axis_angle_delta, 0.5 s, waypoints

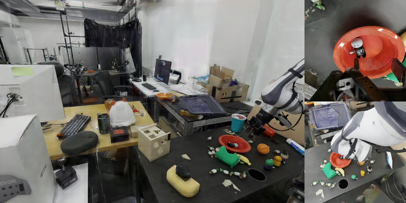R 454 -331 127, 33 18 -93, -54 84 -3, 53. Camera 250 598 603, 71 -61 -35, -65 -76 1

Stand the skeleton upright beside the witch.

position: 3.5 -0.2 -4.3; rotation: -0.50 0.07 0.86 17.9; gripper: 5.4
